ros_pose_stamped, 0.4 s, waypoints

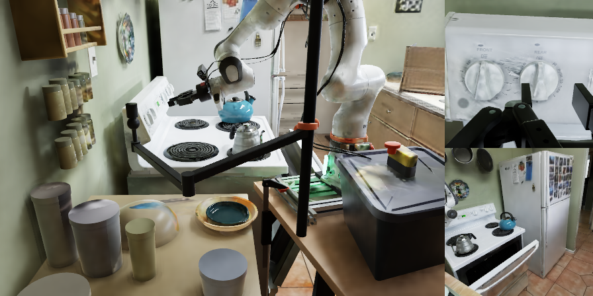R 411 546 237, 24 93 -28, 97 -24 3, 41. Camera -999 714 559, 90 -24 -35, -26 -97 0
pose: {position: {x: 0.4111, y: 0.5463, z: 0.2374}, orientation: {x: -0.625, y: -0.501, z: -0.478, w: 0.360}}
gripper: {position: 0.0414}

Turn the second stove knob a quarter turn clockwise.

pose: {position: {x: 0.4071, y: 0.5411, z: 0.2177}, orientation: {x: -0.647, y: -0.500, z: -0.455, w: 0.352}}
gripper: {position: 0.0417}
